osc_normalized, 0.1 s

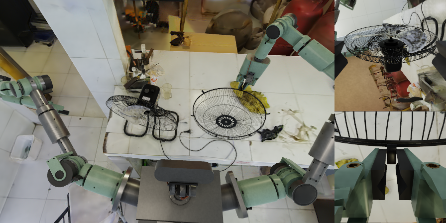R 489 -310 433, 0 0 -100, 25 97 0, 9. L 330 586 359, -10 -97 -23, 21 21 -95, 75. Camera -114 37 1235, 47 3 -88, 6 -100 0

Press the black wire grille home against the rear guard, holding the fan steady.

[-0.033, 0.013, 0.005, -0.007, 0.000, 0.024, 1.00, 0.000, 0.000, 0.000, 0.000, 0.000, 0.000, -1.00]
